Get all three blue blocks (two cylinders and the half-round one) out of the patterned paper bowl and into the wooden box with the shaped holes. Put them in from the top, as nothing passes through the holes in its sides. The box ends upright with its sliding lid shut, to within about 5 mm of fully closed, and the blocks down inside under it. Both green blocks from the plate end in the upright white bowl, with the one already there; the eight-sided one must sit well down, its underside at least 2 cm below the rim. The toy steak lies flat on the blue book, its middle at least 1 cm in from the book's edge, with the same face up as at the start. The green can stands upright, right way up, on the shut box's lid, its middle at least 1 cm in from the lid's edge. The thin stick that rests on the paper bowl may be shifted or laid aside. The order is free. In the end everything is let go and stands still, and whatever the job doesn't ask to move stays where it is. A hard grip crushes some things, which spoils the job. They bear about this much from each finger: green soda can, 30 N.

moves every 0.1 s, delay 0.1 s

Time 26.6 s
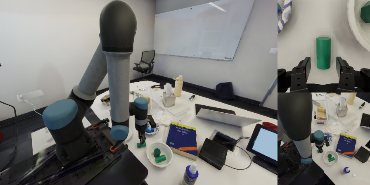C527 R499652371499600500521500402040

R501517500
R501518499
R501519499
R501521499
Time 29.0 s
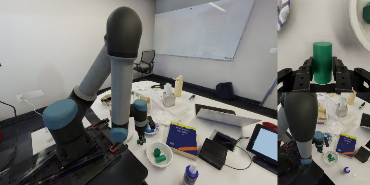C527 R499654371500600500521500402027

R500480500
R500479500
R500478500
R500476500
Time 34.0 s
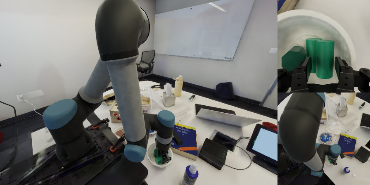C527 R527652341500600500529500404038

R500483501
R500478500500500500540
R500475500500500500540
R500480500500500499540
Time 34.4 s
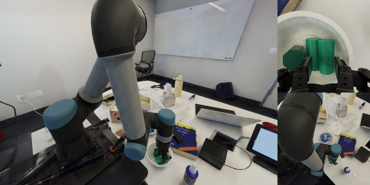C527 R527650342500600500529500404035

R499485500500500499540
R499490500500500499540
R499494500500500500527
R499496500500500500513
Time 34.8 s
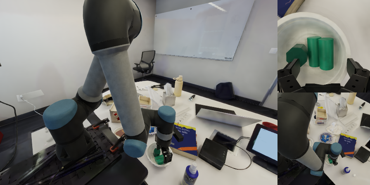C527 R527646342500600500529500404073

R500497500500500500510
R500497500500500500506
hold
hold
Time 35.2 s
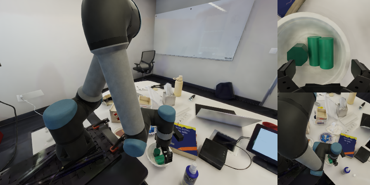C527 R527645342500600500529500404085

hold
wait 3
R497502507500499500500
R486504526500497500500
R470507553500493500500
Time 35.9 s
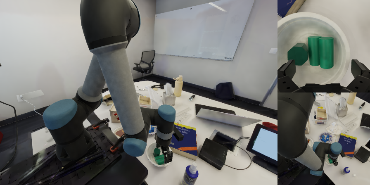C527 R527645342500600500529500404085

R448509582500489500500
R423511604500485500500
R432509586500487500500
R413508590500485500500
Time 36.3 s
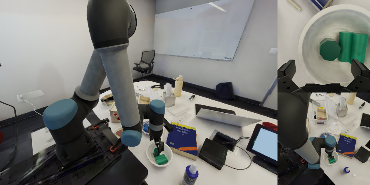C527 R519646356500600500535500406085

R397506588500483500500
R414504568500486500500
R399502565500485500500
R392500556500484500500
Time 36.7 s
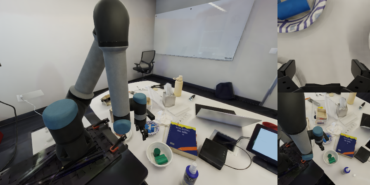C527 R496648380500600500548499412085

R387498548500484501500
R394497537500485501500
R415496524500488501500
R442497514500492500500
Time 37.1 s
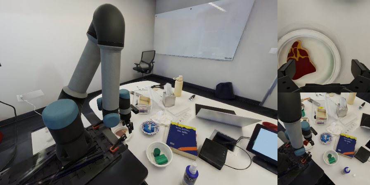C527 R474647392500600500558500418085

R466499507500495500500
R482500503
R491501501
R495501500
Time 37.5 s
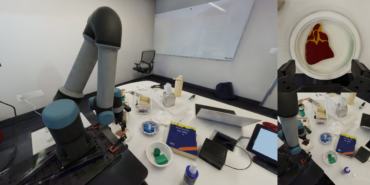C527 R461647396500600500563500422085

R497501500
hold
hold
hold
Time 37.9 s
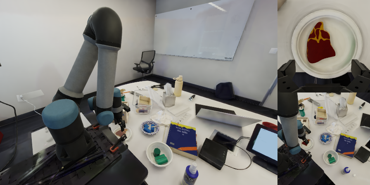C527 R460647396500600500563500423085

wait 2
R501506500500502500500
R501512500500503500500
R502517500500505500500
R502517500500505500500
R502519500500504500500
R502521500500503500500
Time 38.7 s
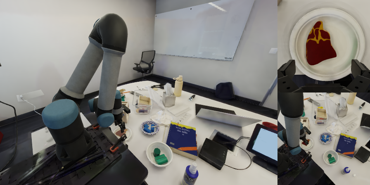C527 R460650396500600500561500421085

R502522500500503500500
R502520500
R502521500
R502521500
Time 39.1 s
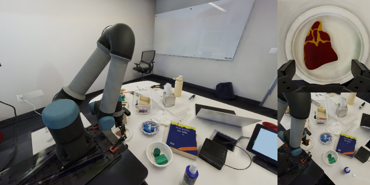C527 R460655396500600500559500419085

R502523500
R502520500
R502517500
R502513500
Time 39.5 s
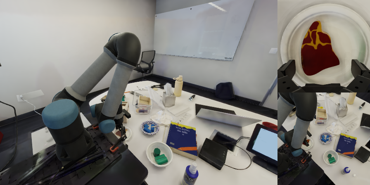C527 R460660396500600499559500419085

R502510500
R502507500
R502504500501500500460
R502502500501500500460
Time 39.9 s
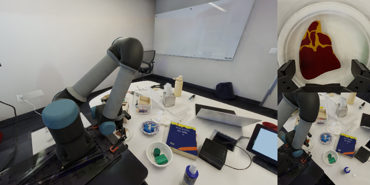C527 R460663395500600499559500419085

R502501500501500500460
R502501500
R501500500500501500460
R501500500500501500460
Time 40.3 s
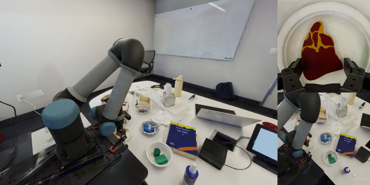C527 R460663395500600500559500419062

R501494500500500500460
R501488500500500500460
R501482500
R500481500
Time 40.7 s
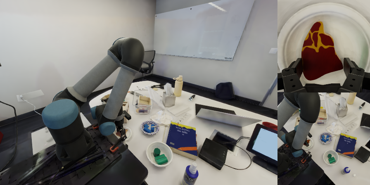C527 R460662395500600500558500419061

R500478500
R500477500
R500475500
R500478500
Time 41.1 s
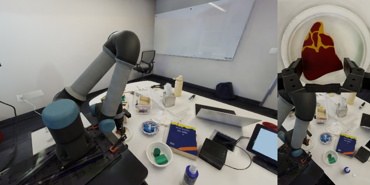C527 R460658395500600500558500419061

R500477500
R500477500
R500476500
R500478500
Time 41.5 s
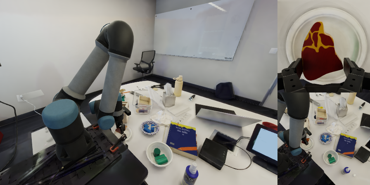C527 R460653395500600500558500419061

R500477500
R500477500
R500476500
R500478500
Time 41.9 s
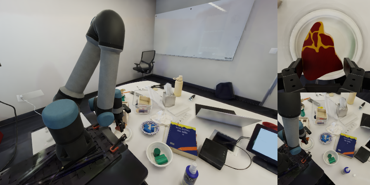C527 R460647395500600500558500419061

R499483500
R499489500
R499493500
R499496500
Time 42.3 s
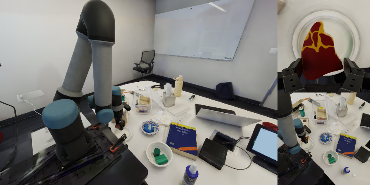C527 R460643395500600500558500419061

R499498500
hold
hold
R506500502500501500490
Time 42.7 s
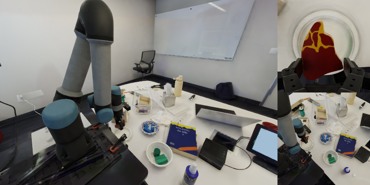C527 R460643395500600500558500419061

R525504505500503500490
R554508508500507500490
R588513508500511500490
R621516504500515500490
R603514502500513500490
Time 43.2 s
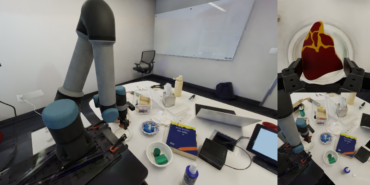C527 R471644397500600500554500416061

R623513493500515500490
R640511481500517500490
R614508481500514500490
R630506468500516500490
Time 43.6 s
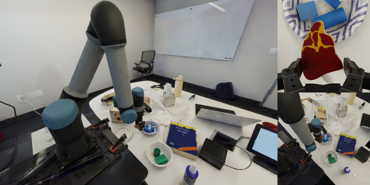C527 R500647396500600500544500410061

R636503455500517500490
R608502460499513501490
R612499450500514501490
R606497444500514501490
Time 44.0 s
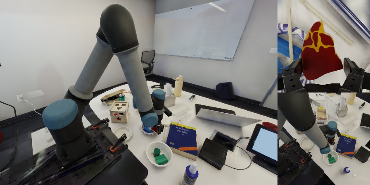C527 R527647389501600500533500406061

R598496442500513501490
R579496450500511500490
R554498463500507500490
R531500477500505500490
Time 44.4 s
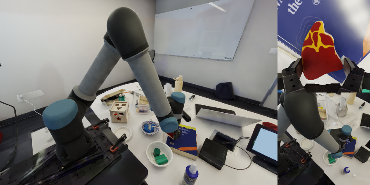C527 R553646375500600500522500402061

R516502487
R507503493
R503504496
R502504498
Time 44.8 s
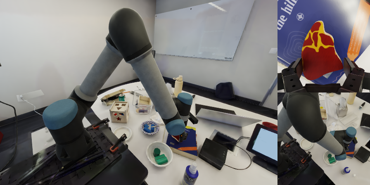C527 R559645371501600500519500402061

R501504498
R500503499
R500502500
hold
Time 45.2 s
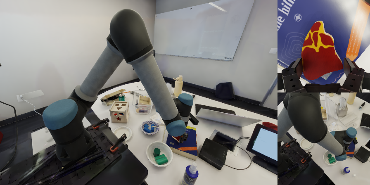C527 R559646370500600500518500402061

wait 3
R500505501
R500511502
R499516503
R499515503
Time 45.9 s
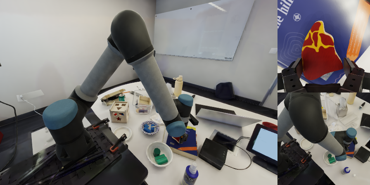C527 R559647370500600500518500402061

R500513503
R500510502
R500508502
R500506501
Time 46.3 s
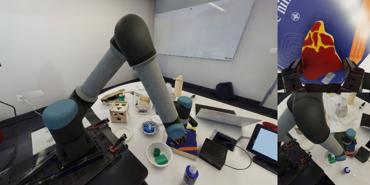C527 R559650371500600500518500402061

R500503501500499500516
R500501501500499500516
R500501501500499500516
R500501501500499500516
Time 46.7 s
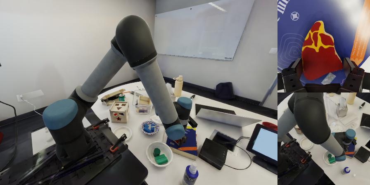C527 R559651371500600500518500402061

R500495501500500500516
R500488501
R500482501
R501480501
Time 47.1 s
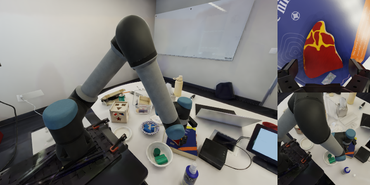C527 R559651371500600500519500402077

R500477500500500500460
R500476500500500500460
R500474500500500500460
R500477500
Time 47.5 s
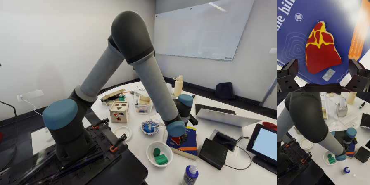C527 R559647371500600500519500402073

R500482500500500500460
R500487500500500500460
R499492500500500500460
R500494500500500500463
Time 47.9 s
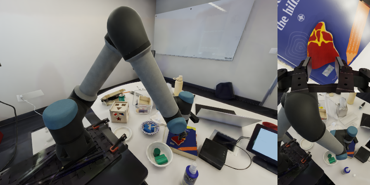C527 R559643371499600500519500402035

R500495500500500499467
R500496500500500499478
R500496500500500499493
R500497500
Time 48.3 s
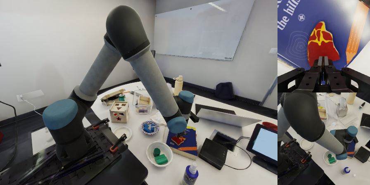C527 R559642371500600500519500402001

hold
hold
hold
hold
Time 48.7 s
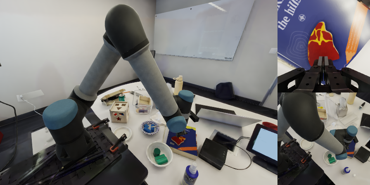C527 R559641371500600500519500402001

R497500506500498500499
R489497524500494500499
R475493551500487501499
R456487582500478500499
R433482610500469500499
R440485593500473500499
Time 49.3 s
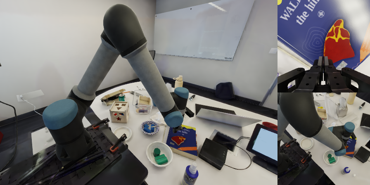C527 R554639382500600500528500404001

R420482607499468500499
R437487578499476501499
R414483592499469501499
R388480602499462501499
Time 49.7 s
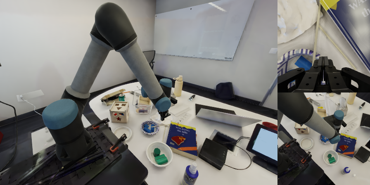C527 R540636404501600500548500412001

R404483583500468501499
R379481588500462500499
R408486562500472500499
R385484564500467500499
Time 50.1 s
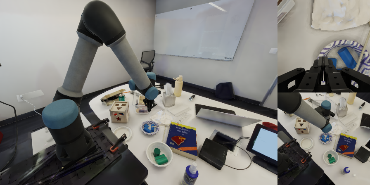C527 R514631429500600500573500431001

R367482561500463500499
R390486547500469500499
R377485542499466500499
R375485532499466500499
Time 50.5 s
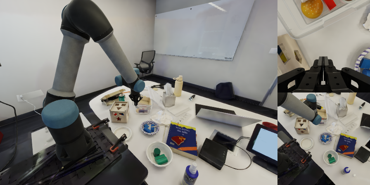C527 R487627444501600501589500454001

R402489522499473501499
R403489516499474501499
R415491509500477501499
R431493505500481500499
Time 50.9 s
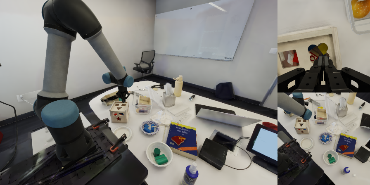C527 R461624451500600500597500477001

R451496502500487500499
R470498501500492500499
R484499500500496500499
R493500500
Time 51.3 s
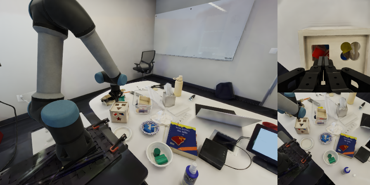C527 R448622452500600500599500489001

R497500500
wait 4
R501506500
R501512501
R501517502
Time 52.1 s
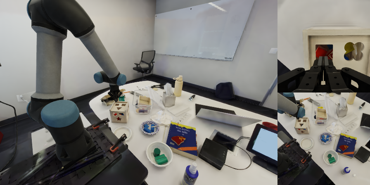C527 R447622452500600501600500491001

R501522502
R501525502
R501526501
R500522500
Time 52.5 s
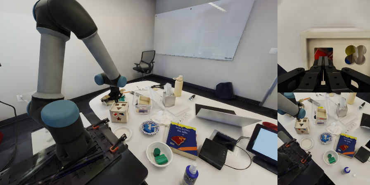C527 R447626453500600501600500491001

R500519500
R500514499
R500510499
R499507493
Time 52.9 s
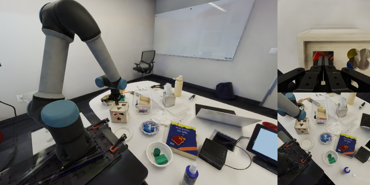C527 R447631453500600501600500491001

R499505487
R498504481
R499503480
R499502478
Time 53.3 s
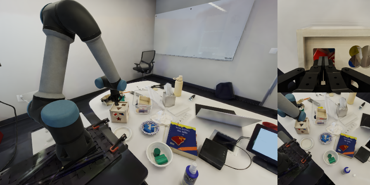C527 R447632451500600500600500491001

R500501478
R500501476
R500500478
R500500478
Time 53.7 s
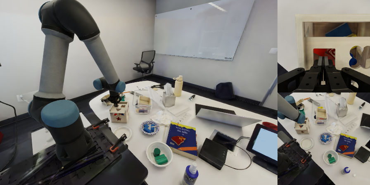C527 R446632446500600500600500491001

R500500477
R499500476
R500500478
R500494485
